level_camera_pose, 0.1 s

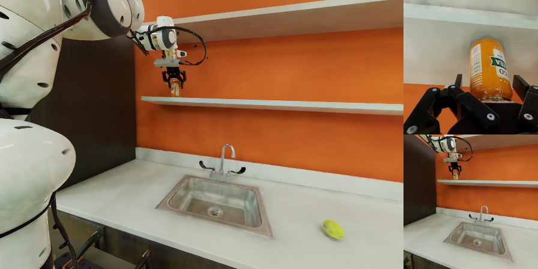R -173 -151 910, 9 86 49, -98 0 19, 79. Camera 539, 1 15 99, 100 -5 0
R457462478509586549402500519079

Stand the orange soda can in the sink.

R457462478509586550402500519038
